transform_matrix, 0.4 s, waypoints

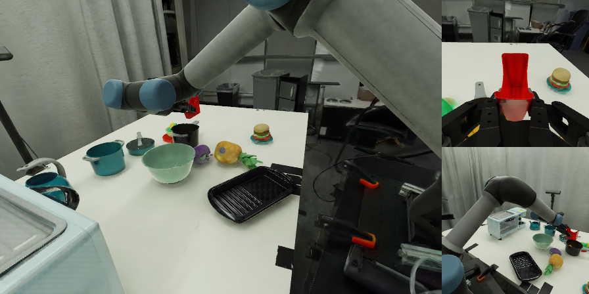R 747 -60 177, -2 -92 -40, -99 -2 10, 29. Camera 187 495 421, 53 -71 -46, -81 -59 -4
matrix: 0.101 -0.995 -0.020 0.747 -0.401 -0.023 -0.916 -0.060 0.911 0.101 -0.401 0.177; gripper: 0.029

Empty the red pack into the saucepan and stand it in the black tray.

matrix: -0.025 -0.994 -0.109 0.575 -0.494 0.108 -0.863 0.006 0.869 0.032 -0.493 0.120; gripper: 0.000
